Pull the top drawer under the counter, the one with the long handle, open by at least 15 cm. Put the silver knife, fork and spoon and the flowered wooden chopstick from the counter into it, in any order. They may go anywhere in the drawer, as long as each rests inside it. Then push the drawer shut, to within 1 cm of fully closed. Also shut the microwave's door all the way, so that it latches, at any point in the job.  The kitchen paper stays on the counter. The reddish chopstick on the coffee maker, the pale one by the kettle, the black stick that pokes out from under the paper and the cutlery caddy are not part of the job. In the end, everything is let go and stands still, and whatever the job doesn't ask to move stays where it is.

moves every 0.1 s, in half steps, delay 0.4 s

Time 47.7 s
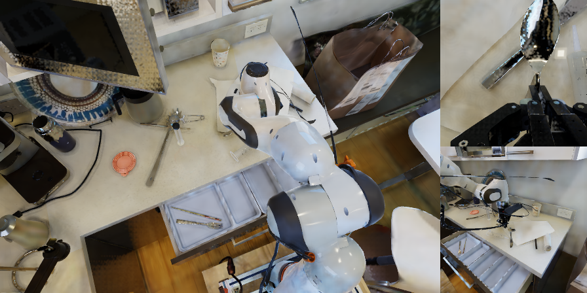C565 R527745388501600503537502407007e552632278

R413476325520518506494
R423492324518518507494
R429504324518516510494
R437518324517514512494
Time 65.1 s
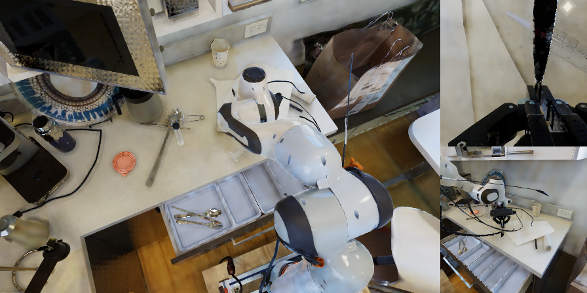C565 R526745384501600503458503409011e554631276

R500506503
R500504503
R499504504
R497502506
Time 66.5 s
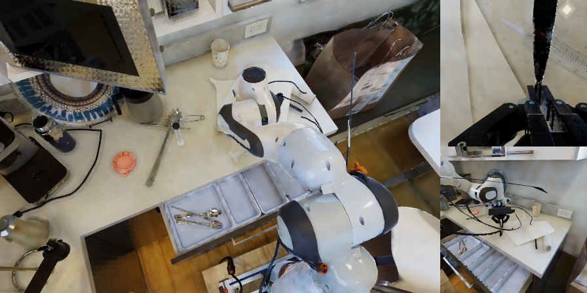C565 R526743382502600503458504409011e555630273

R413476319511490500490
R419484319511488500490
R423498321511486503490
R426510326511486506490
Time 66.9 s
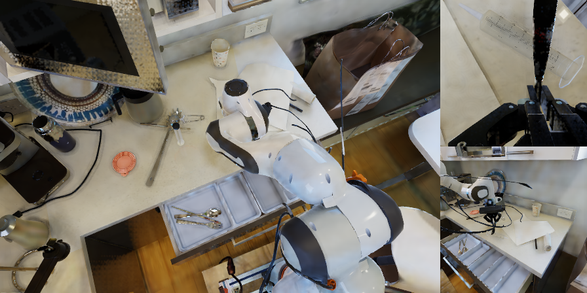C565 R514742368506600504461505408011e556628266

R427524331510484507490
R430534334508482511490
R430550339507480513490
R430564345505482514490
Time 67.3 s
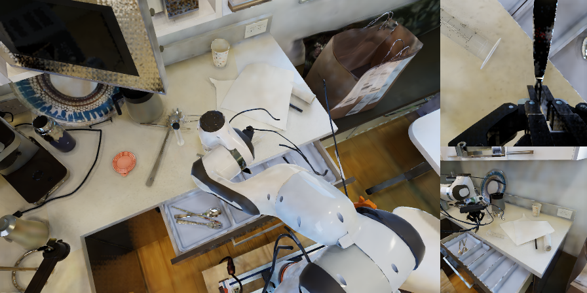C565 R499741342506600507468508406011e561625252

R441586376503486514490
R450604406500492511490
R467624446500498508490
R471642473497500506490
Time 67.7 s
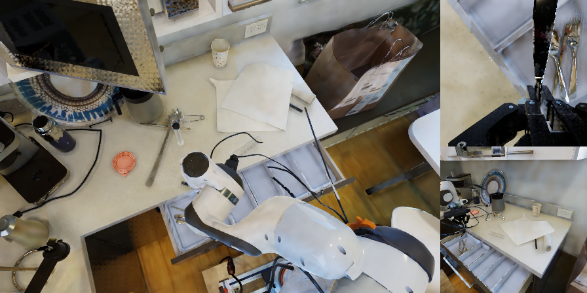C565 R486747318502599511478511403011e563624244

R475650491
R476654501
R477632503496504501490
R474608505494504503490
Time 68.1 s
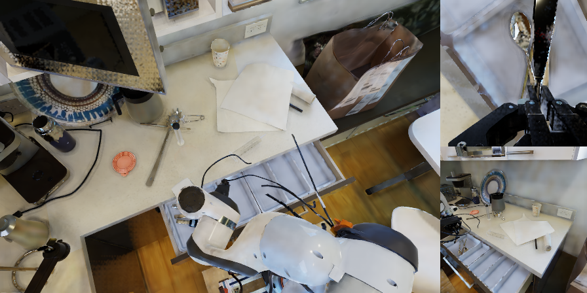C565 R479761304496599513484512402011e559625246

R476582510496504504490
R479564512
R483546508
R486534505
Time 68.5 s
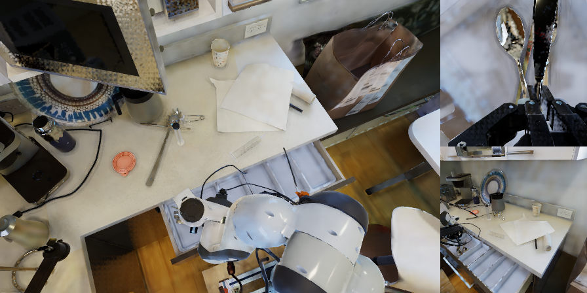C565 R478781302497599513485512402011e545629261

R487518504
R487508504
R489502505
R490500504
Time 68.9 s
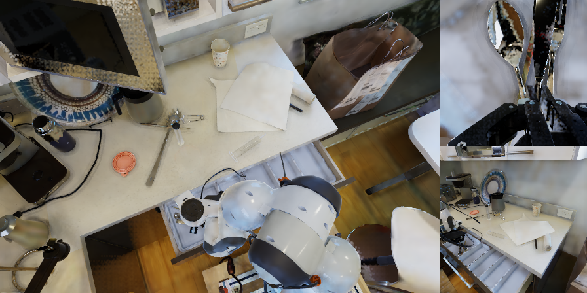C565 R477791303496599511484510402011e537634270

R491500506
R493500504
R493500504
R496500501
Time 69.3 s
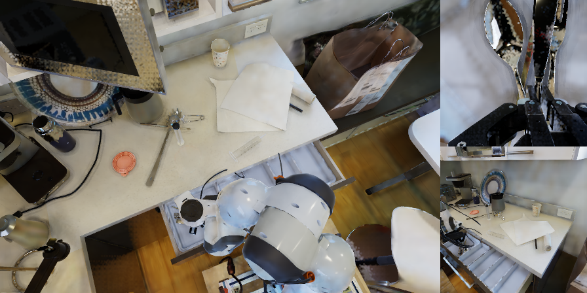C565 R476793303496599511484510402011e535635271

hold
hold
hold
hold
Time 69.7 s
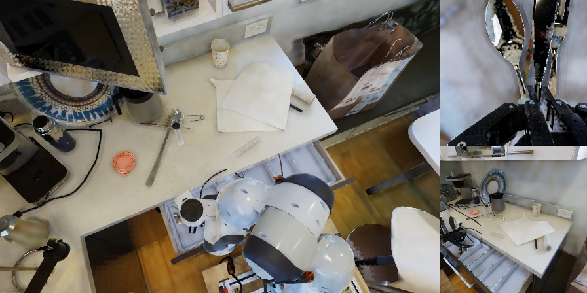C565 R476793303495599511483510402011e535635271

R500500500501500499518
R500498500501500499518
R500480500500500500518
R501462501499500499508
R504436499501502499500
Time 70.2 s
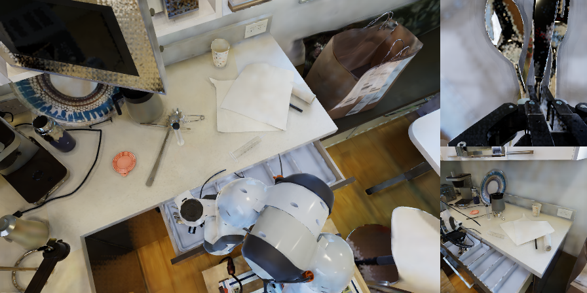C565 R475793303495599511483510402011e535635271

R509412497504500496500
R516372493507500493500
R524340488510502490500
R532324472513504490500
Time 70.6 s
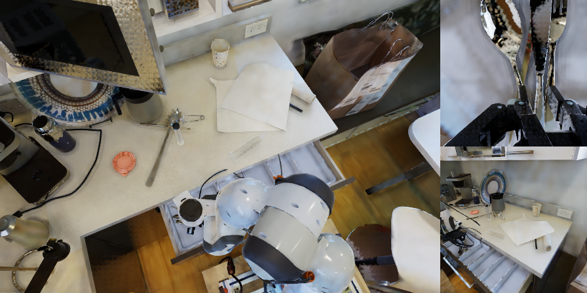C565 R474791303494599511482510402029e536634270

R539322460516506487500
R549360419517514483492
R553398385517522478492
R557448347517532475486
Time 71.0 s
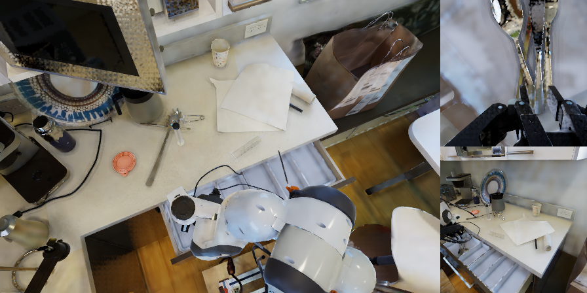C565 R471776304496599514479513403028e544629260

R558484327519540473493
R558508321520544472487
R555520324520546472492
R543544355520542478488
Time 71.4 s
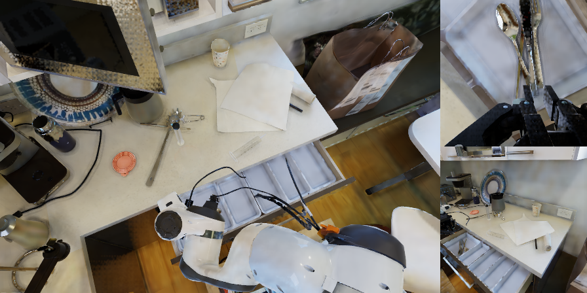C565 R472756294504597523474524406019e558625242

R527568382519538485493
R514594428514528492500
R505610468513518496500
R499596496507512496500
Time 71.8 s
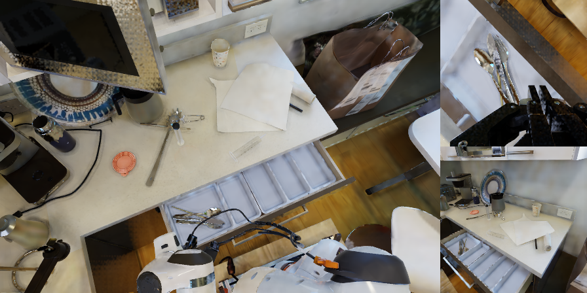C565 R479756268521592533460539417006e560625234

R491580506500508497500
R489556508496506496500
R486536514494504497500
R487524518
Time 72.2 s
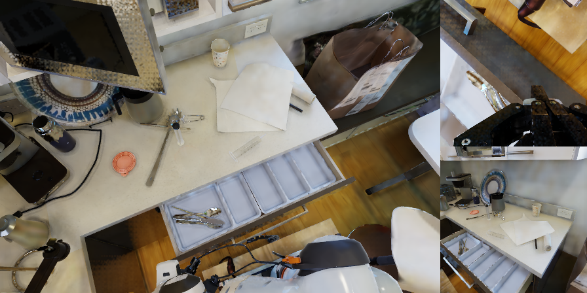C565 R481766258526587542451549428001e550626239

R488516522
R491514525499502499500
R491512528
R482514551511506509500
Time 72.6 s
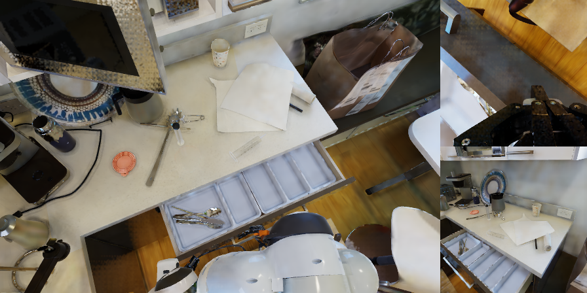C565 R479775260528587541449550430001e540629249

R469516577522512517500
R456518610536518529500
R449522628543522536500
R444524638546524539500
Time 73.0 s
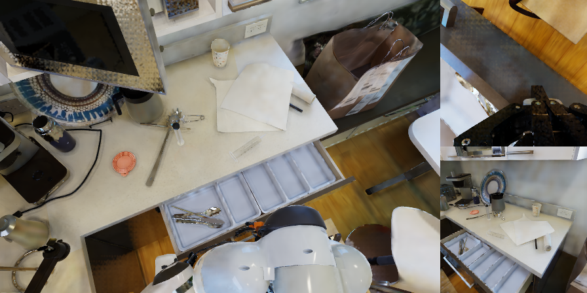C565 R477776263528587541448550431001e537630252

R444526638549526539500
R444524638552528539500
R443524636552528539500
R446524631550528537500
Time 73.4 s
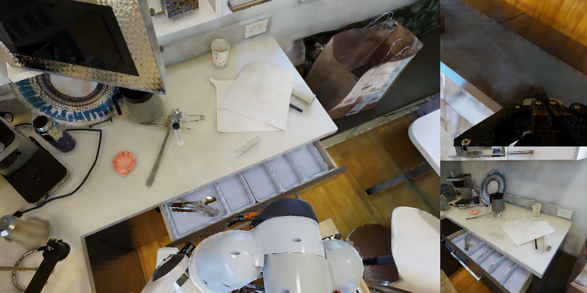C565 R471778277517581555435552445001e533632257

R447526627549526536500
R455522605541522527500
R465522584531518520500
R477516559518512510500
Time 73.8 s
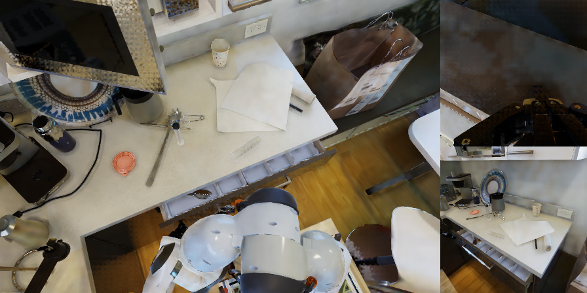C565 R462780297508568573417546467001e524638263

R485510539511508503500
R491502528507504499500
R494498525
R495498524
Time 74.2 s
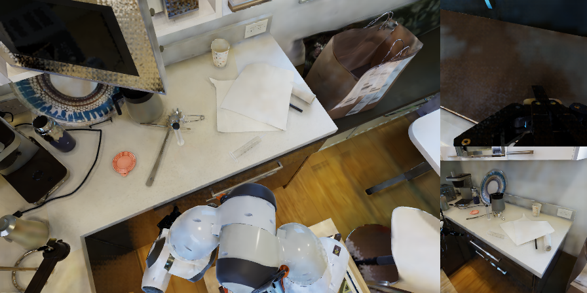C565 R456783312506554584408536484001e515646268

R495498527
R497498523
R498498518
R500498514
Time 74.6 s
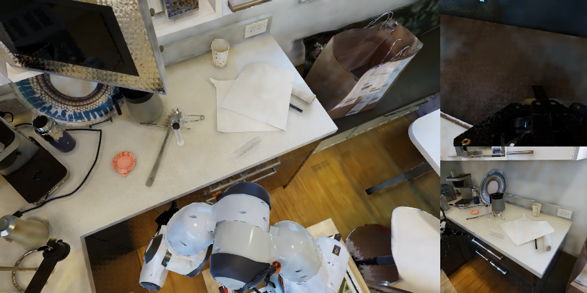C565 R454784316507552585407534487001e513649270

R501498510
R501498510500500494500
R501498510500500494500
R501498510500500494500
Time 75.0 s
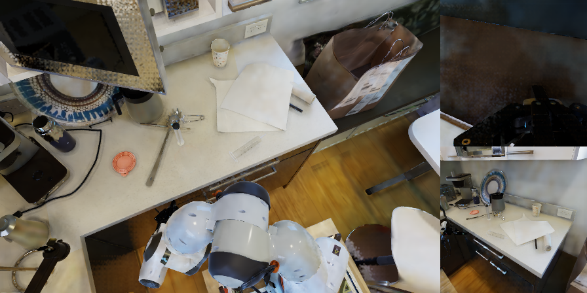C565 R453784318507551586407534487000e512650270

R501498510
R501498510
R501498510
R501498510
R501498510
R501498510
R511494489
R520488466
R533466437
R547442407
R549394413501502499500
R546350433504502501500
R539314465507502502500
R537296486506502500500
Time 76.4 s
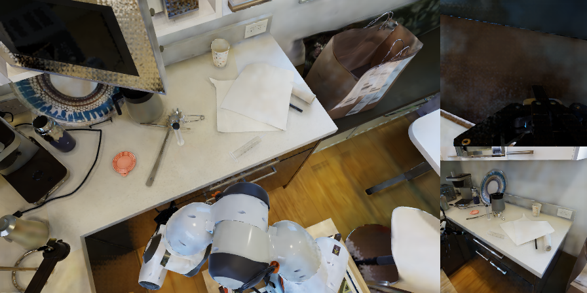C565 R453783316507550586407534487000e513649269

R537294495506502500500
R537298498504500501500
R535306496503500500500
R535314496501500501500
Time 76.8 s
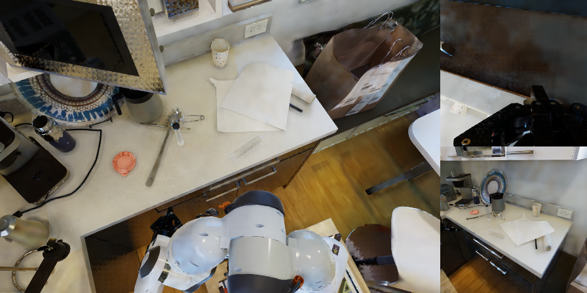C565 R453766308505548587406532488001e522640261

R533320496500498503500
R530324499500498503500
R525328503501496504500
R520330506501496504500
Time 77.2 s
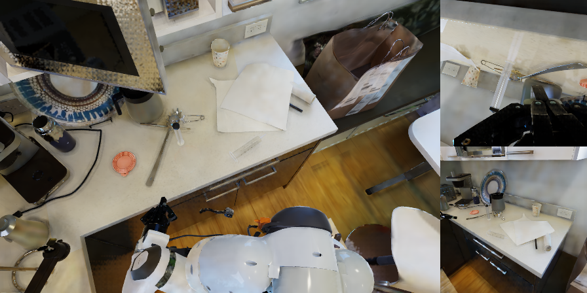C565 R452735310505543590405530491000e540629250

R514332512501494507500
R510334516500494508500
R505336520501492510500
R503338523501490510500
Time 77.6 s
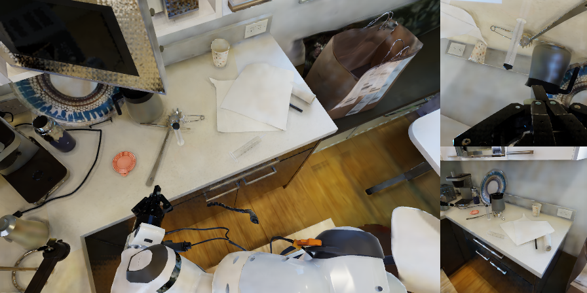C565 R452706312502539592404527491001e556625241

R498340527503488511500
R495342530503488511500
R492342535504486513500
R488342539508484514500
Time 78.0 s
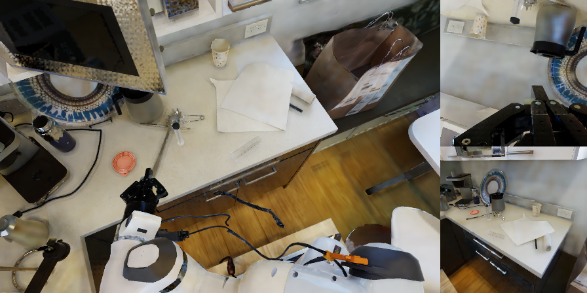C565 R451678317498534594403521490001e566625234

R484344544510482516500
R481344546513482516500
R481358544513482513500
R480374539511484511500
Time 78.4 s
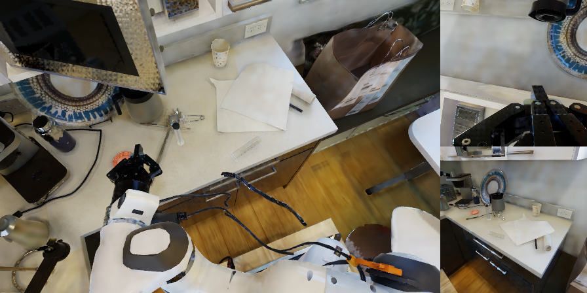C565 R450652323490530595402513486001e572625231

R481408527508486509500
R480436517506488506500
R479470507503492500500
R479492501501494499500
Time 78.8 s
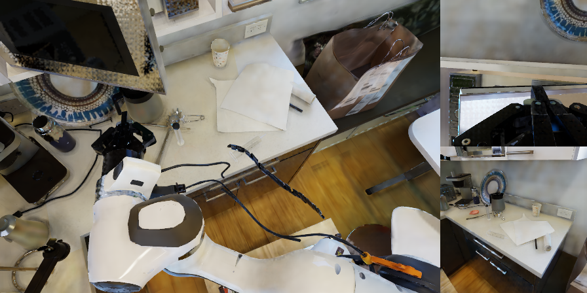C565 R449627331481522596402504480001e574626231

R480506497501494496500
R482510495500494494500
R485510496499494496500
R486508494500496497500
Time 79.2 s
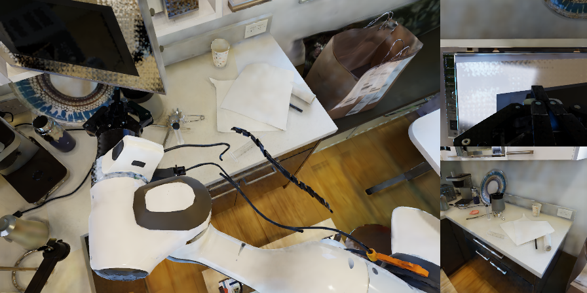C565 R448615334477517596403500477001e573625232

R490508496
R493506496
R496506496
R499504496
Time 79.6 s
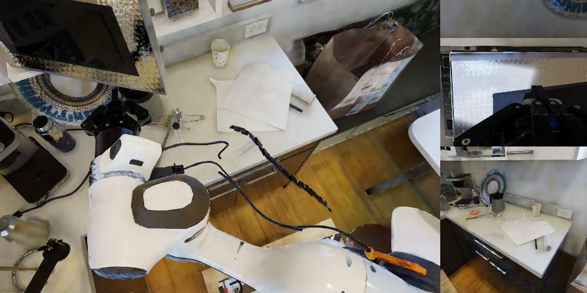C565 R447615335476517596403500475001e573625232

hold
hold
R514502517
R525502534
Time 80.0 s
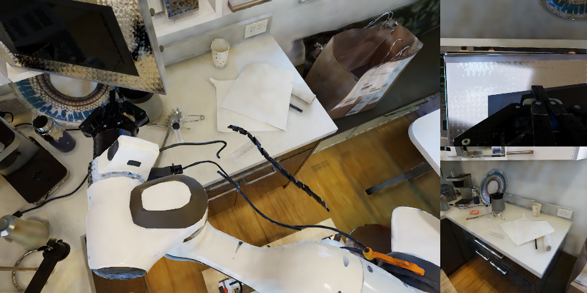C565 R446616334475517595403501474001e572625232

R530502546497498500500
R533502551
R530506551
R528508548494498500500
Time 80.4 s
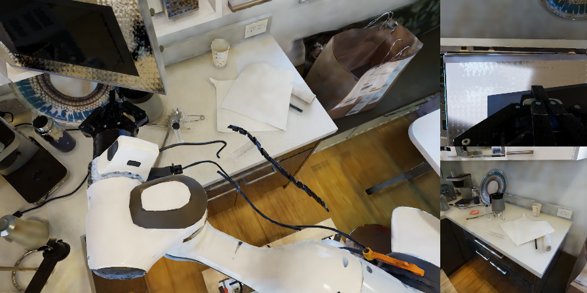C565 R446616335475517595403502475001e572625232

R529510561492494500500
R531510575489492497500
R533512597486490497500
R527510608486490497500
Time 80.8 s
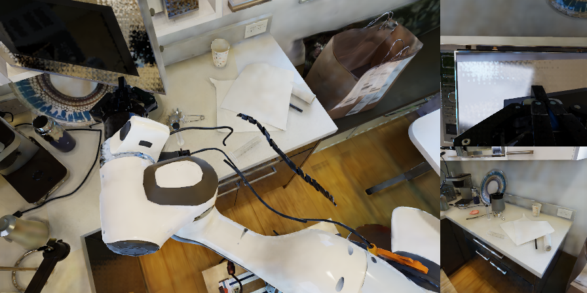C565 R450615343475517595403501474001e572625233

R512508616486490497500
R498506619486490497500
R484504619485490496500
R476502618486490497500
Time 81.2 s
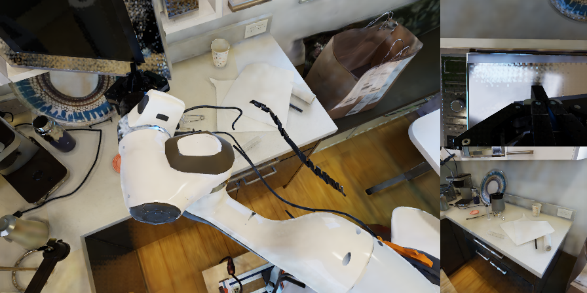C565 R455616354471521593404502470001e572625236

R470502607487490496500
R466502594489490497500
R465502579492492497500
R464500566493492498500
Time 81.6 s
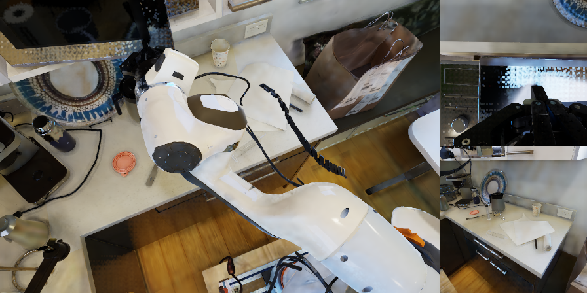C565 R458617371468528590406502466001e568624243

R467500549493494498500
R470500538493494498500
R473500526494496500500
R476500521496496499500
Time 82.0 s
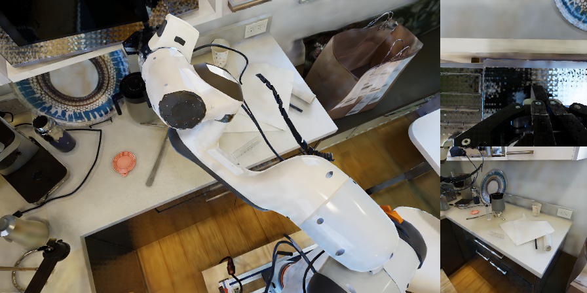C565 R456617385465533588407501462001e561625252

R477502517
R477502519
R476502521
R473502524
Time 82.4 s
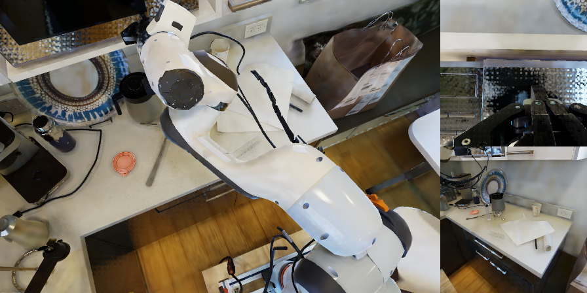C565 R454617390463535586408501460001e557625256

R474502525
R473502526
R473502524
R474502522
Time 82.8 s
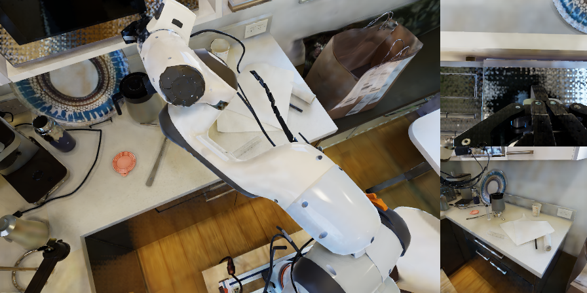C565 R454617391463536586409502460001e557626257

R474502519
R477502514
R480502508
R483504505
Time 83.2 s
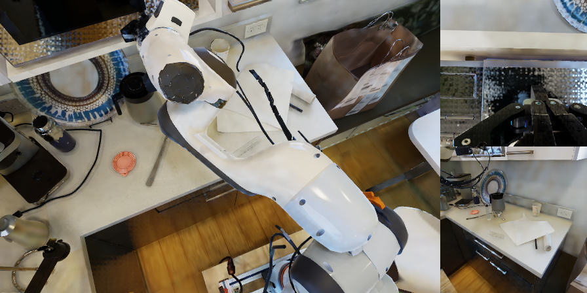C565 R454617392463536586409502460001e556626258

R483504505
R483504505
R483504505
R483504505
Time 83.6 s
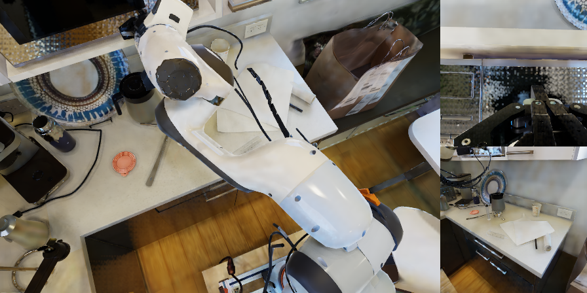C565 R453617394463536586409502460000e555626259

R483504505
R483504505
R483504505
R483504505
R483504505
R492504486
R502504465
R521508421499500501536
R547512382499500501536
R567518357499502501540
R580526344497502500540
R577532364494504500540
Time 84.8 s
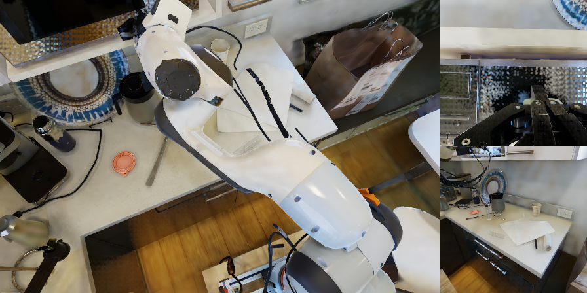C565 R452616393462536585409502459002e556626258

R568536389496506499540
R555536424496506499540
R540534452497506500530
R532532469497506500521
